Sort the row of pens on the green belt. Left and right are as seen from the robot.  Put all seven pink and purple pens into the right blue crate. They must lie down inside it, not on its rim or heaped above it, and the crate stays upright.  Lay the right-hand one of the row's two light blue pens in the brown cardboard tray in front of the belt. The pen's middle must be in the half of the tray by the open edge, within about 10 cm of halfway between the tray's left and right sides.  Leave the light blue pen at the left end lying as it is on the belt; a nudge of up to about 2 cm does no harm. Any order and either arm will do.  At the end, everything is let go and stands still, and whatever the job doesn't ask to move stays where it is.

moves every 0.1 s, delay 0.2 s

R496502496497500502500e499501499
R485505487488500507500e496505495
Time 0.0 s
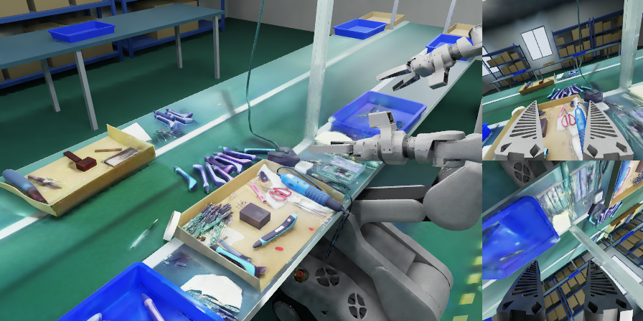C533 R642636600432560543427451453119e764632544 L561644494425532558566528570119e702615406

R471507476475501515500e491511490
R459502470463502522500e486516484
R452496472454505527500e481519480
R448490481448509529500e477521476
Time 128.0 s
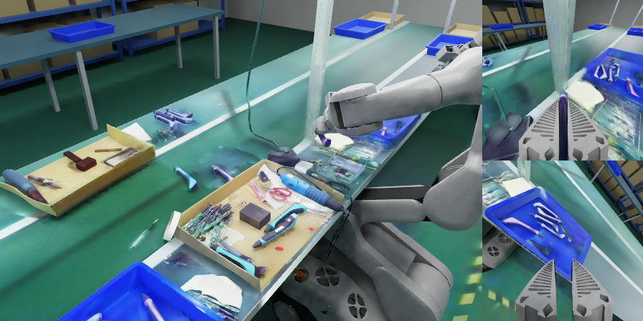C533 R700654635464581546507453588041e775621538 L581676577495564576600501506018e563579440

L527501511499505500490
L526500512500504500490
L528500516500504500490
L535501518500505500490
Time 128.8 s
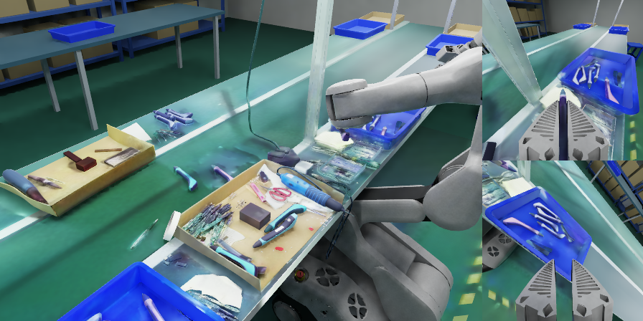C533 R700654635464581546507453588041e775621538 L603676588505564576600501492018e563582455

L525501513500504500490
L524501514500503500490
L527502518500504500490
L533501520501505499490
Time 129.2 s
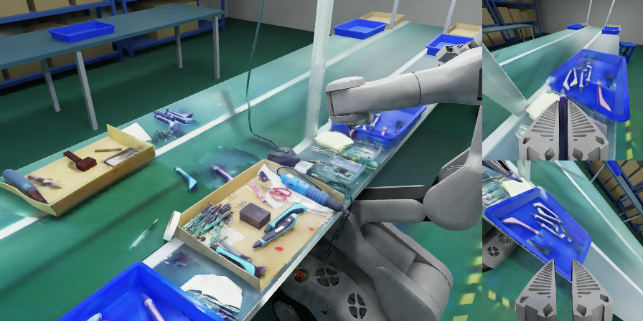C533 R700654635464581546507453588041e775621538 L614676594509564576599501487018e565583464

L525501514501503499490
L525501515500503499490
L528500520501503500490
L532500522501504500490
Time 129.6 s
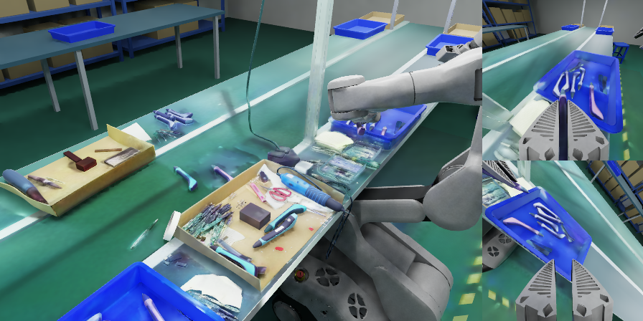C533 R700654635464581546507453588041e775621538 L624676601513564576598501482018e568585472

L525501515500503500490
L524501516500503500490
L528501519500504500490
L533501521501504499490
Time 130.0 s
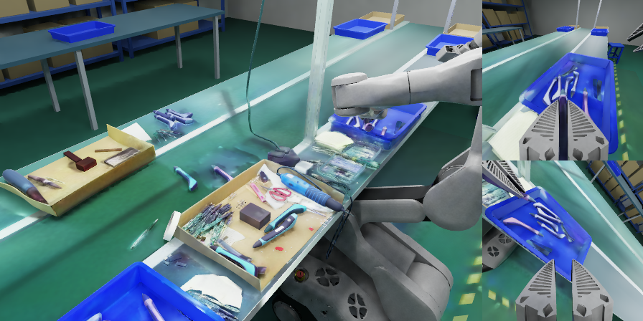C533 R700654635464581546507453588041e775621538 L634676608516563576598501478018e572587481

L525501515501503499490
L525500516500503500490
L528499520501503500490
L534500521501504499490
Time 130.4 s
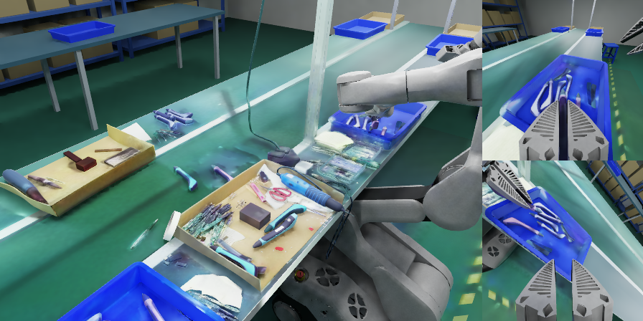C533 R700654635464581546507453588041e775621538 L644676615520562576597501474018e578588490

L525501515500503499490
L524500516500503500490
L528501519500504500490
L534500521501504500490
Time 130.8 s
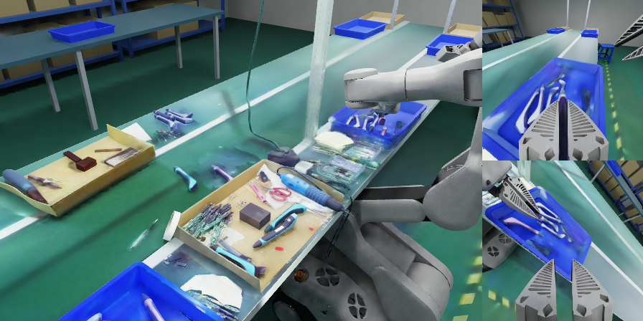C533 R700654635464581546507453588041e775621538 L654676622523562575595501470018e584589497

L524500515
L525501514500503500490
L529502518500504500490
L521501512500503500490
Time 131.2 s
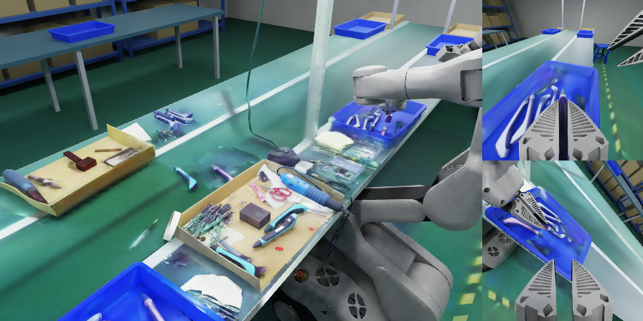C533 R700654635464581546507453588041e775621538 L664676629526562574594501466018e593589504

L514510506
L509520505500502500490
L508527503
L504529501
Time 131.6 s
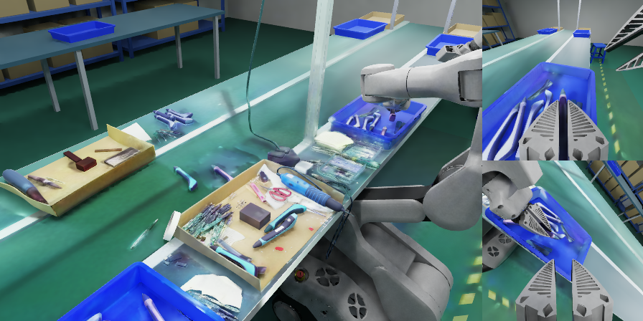C533 R700654635464581546507453588041e775621538 L671679634529562573593501463018e600590508

L503528500
L503524500
L502519500
L502516500e507515498
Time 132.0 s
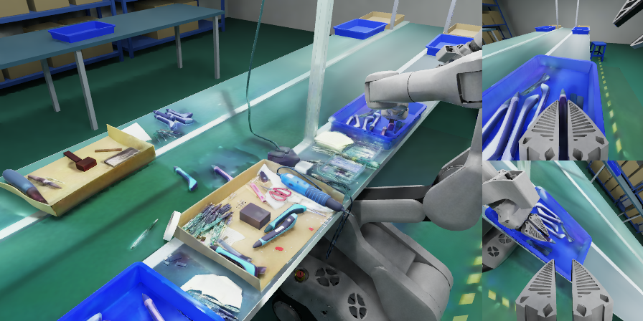C533 R700654635464581546507453588041e775621538 L672690634529562573593501462018e604596509

L502509500500500500515e504511498
L503506498499499499515
L501502499500500500513
hold
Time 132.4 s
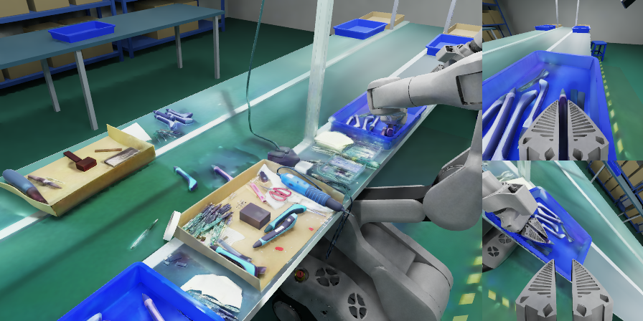C533 R700654635464581546507453588041e775621538 L672695634529562573593501462023e606600509

hold
hold
hold
L498492493
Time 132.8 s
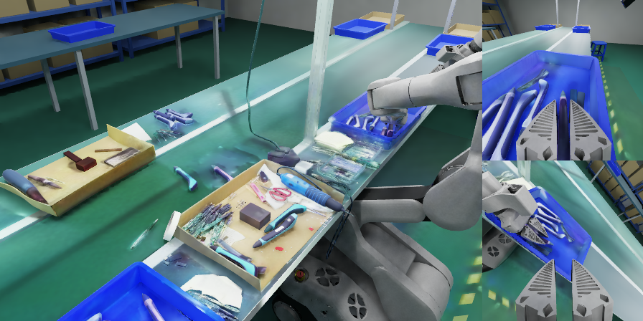C533 R700654635464581546507453588041e775621538 L673695634529562573593501462030e605600508

L495483486
L489476481500500500514
L484474479500500500514
L482475479500499500507
L481477479
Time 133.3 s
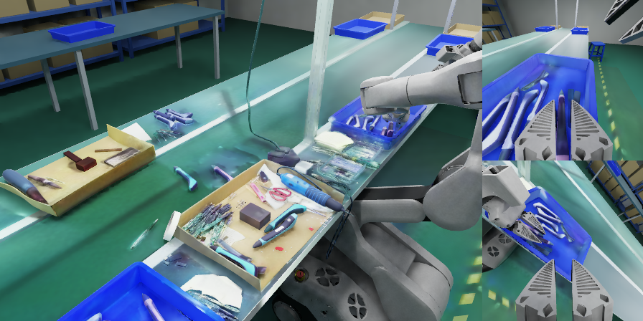C533 R700654635464581546507453588041e775621538 L671688628530561573592500462040e598597505

L480486476
L478493474
L477498471
L476499469
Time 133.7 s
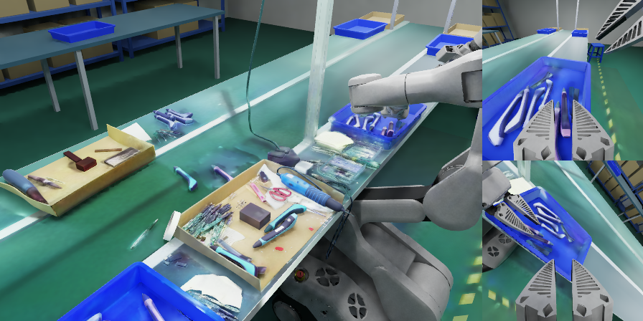C533 R700654635464581546507453588041e775621538 L665681619530561573593500462043e587594498

L481499477
L483494482
L484490482
L481479477
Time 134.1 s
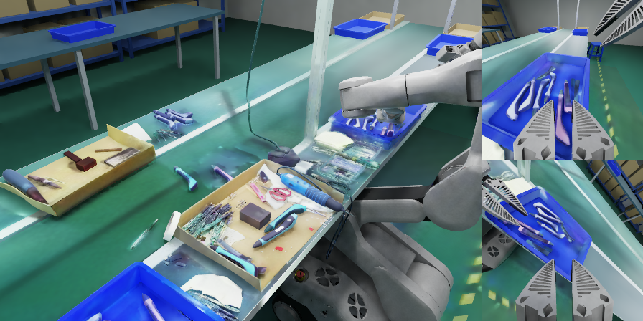C533 R700654635464581546507453588041e775621538 L657680608530562573593500462043e578592488

L479471474
L479469476
L481472479
L488484488
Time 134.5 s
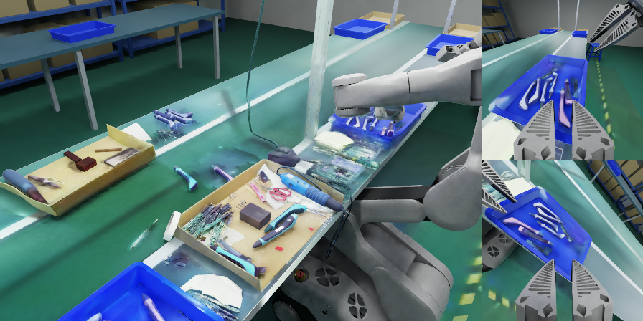C533 R700654635464581546507453588041e775621538 L651672599530561573593500462043e571587480

L494495497
L498499500
hold
hold
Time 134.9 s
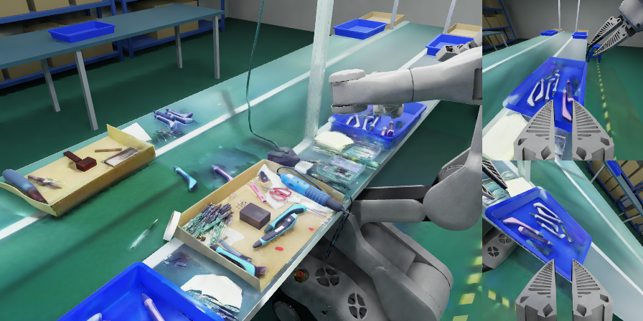C533 R700654635464581546507453588041e775621538 L648667595529561573593500463043e567582473

L488501500499498500500e498497497
L457507502498493501500e494495486
L414514502496486502500e490494472
L372519495495479502500e488491458
L342518481494473501500e488488446
L396510483497482501500e493492464
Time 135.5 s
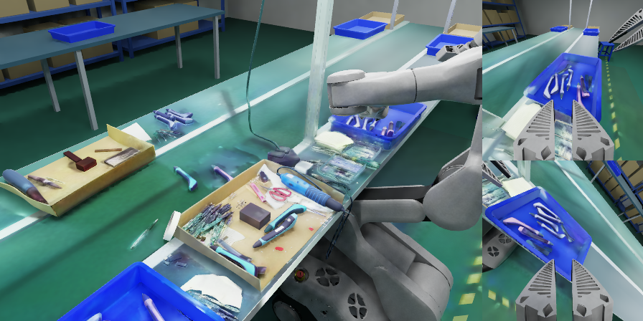C533 R700654635464581546507453588041e775621538 L625670595519564574597500475043e565580467

L387507470497480501500e496491460
L350506446496473500500e499487445
L387503458498479501500e500490460
L393500444498479500500e504491459
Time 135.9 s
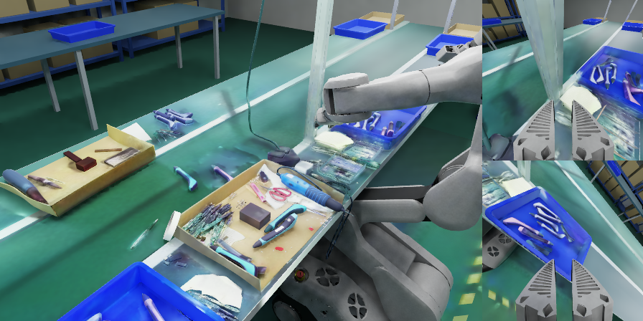C533 R700654635464581546507453588041e775621538 L574675585496569572600500505043e562576450

L371496418499474499500e509489448
L404496437499481501500e508491462
L421495435499482500500e510493467
L417492422500480499500e513492463
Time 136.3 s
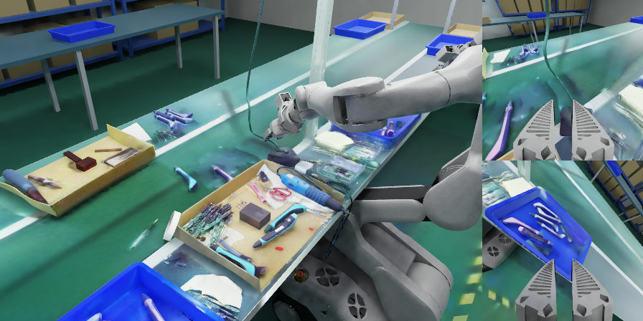C533 R700654635464581546507453588041e775621538 L527675560474571566593501536043e564572431

L418492416500480500500e515492463
L453494446500488500500e510495477
L481498477500495500500e505498490
L495499494
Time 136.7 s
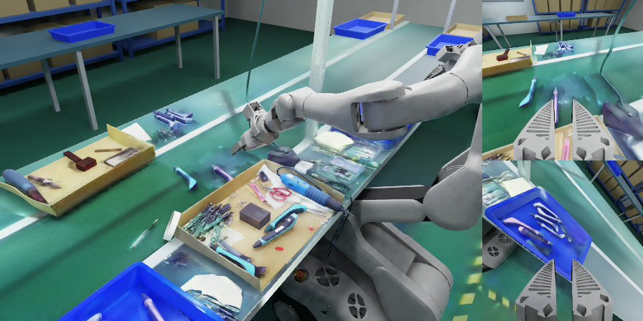C533 R700654635464581546507453588041e775621538 L498672533459571558582501557043e568570419

hold
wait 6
L498510503
L496521506499500499500
L496528509
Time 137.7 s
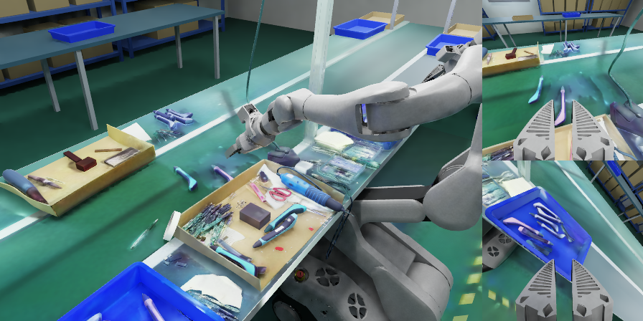C533 R700654635464581546507453588041e775621538 L495672530458571557580501559043e569570417

L496528510498500499500
L496529510498500498500
L496528511498501498500
L497527510
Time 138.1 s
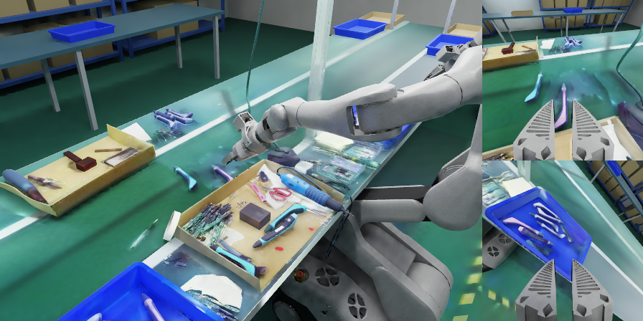C533 R700654635464581546507453588041e775621538 L492682532458573555580501560043e566573424

L496524511
L495523511
L495521512
L496518511
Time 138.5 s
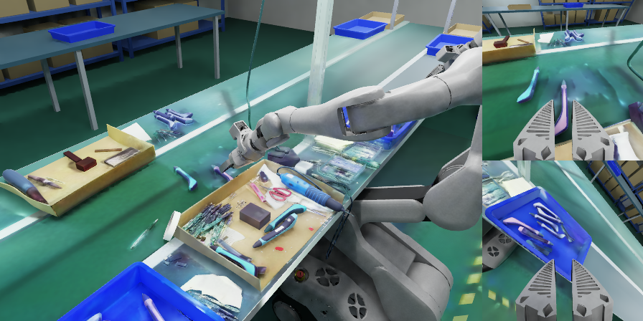C533 R700654635464581546507453588041e775621538 L489692535460574554580500560043e564578432

L497516510
L498514508
L498513508
L499508505499501500460
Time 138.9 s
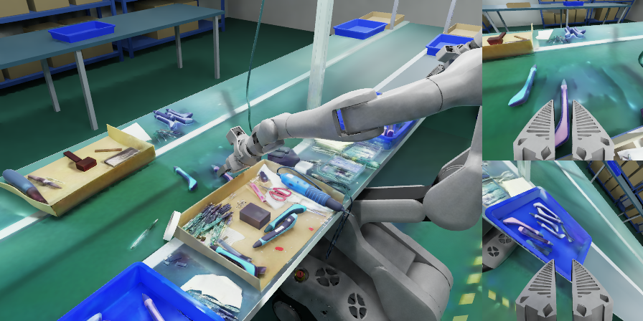C533 R700654635464581546507453588041e775621538 L487698539460574554580500560043e563582439

L501503503499501500460
L502501501499500500476
L501501500499500500483
L501501500499500500483
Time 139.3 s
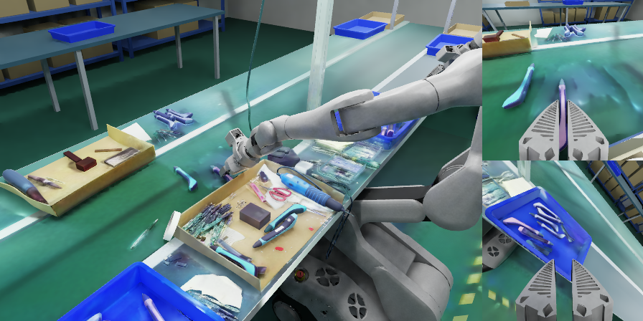C533 R700654635464581546507453588041e775621538 L487701540460574554580500559017e563583442

L501501500499500500483
L502491505
L503481509
L503472514
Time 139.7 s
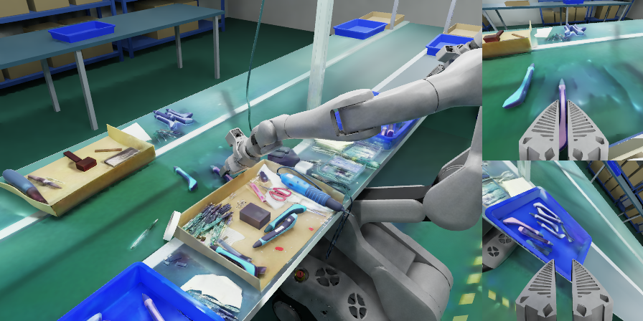C533 R700654635464581546507453588041e775621538 L487701540460575553580501560017e563583442

L502468515
L502468515
L502468514
L502469514
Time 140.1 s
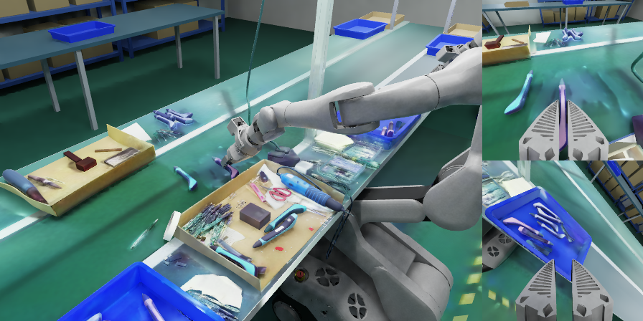C533 R700654635464581546507453588041e775621538 L488691545460575553580501560017e562578442

L502470514
L501481509
L501492505
L501498502
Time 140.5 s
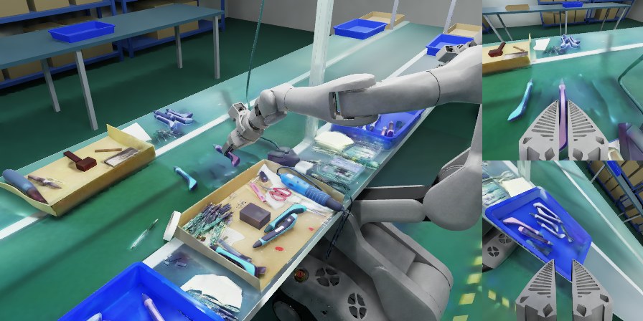C533 R700654635464581546507453588041e775621538 L489681549460575553580501560017e562574441

L501498502
L501498502
L501498502
L500498502
L500498501
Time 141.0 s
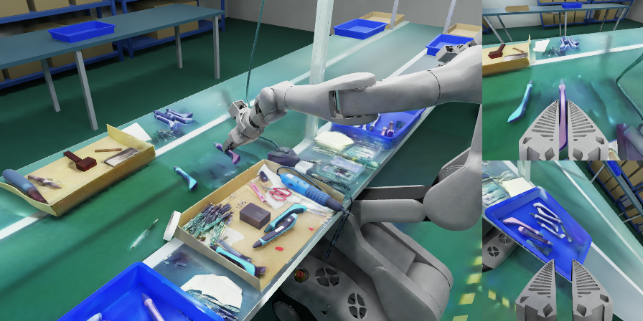C533 R700654635464581546507453588041e775621538 L489680550460575553580501560017e562573441

hold
hold
hold
hold
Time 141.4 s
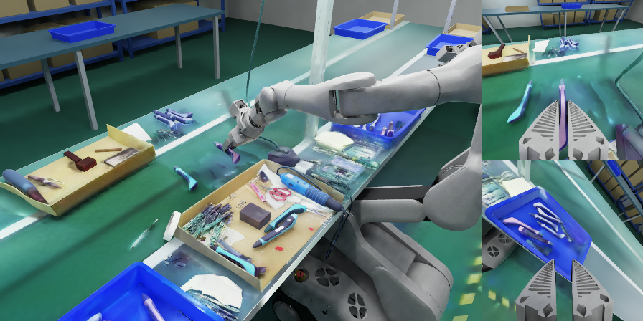C533 R700654635464581546507453588041e775621538 L490680550460575553580501560017e562573441

L513499503501505500490
L527498507501510501490
L534499507500512501490
L536498506500513500490
L534498505500513500490
L534499504499513500490
